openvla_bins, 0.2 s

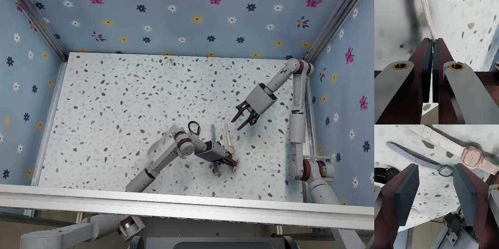R 203 -4 1182, -47 61 64, 58 76 -29, 32. L 185 159 1192, 67 39 63, 74 -30 -60, 2. Camera 1212, 0 -36 -93

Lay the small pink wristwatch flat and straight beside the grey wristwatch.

128 128 128 128 128 128 110 126 131 138 127 128 128 0
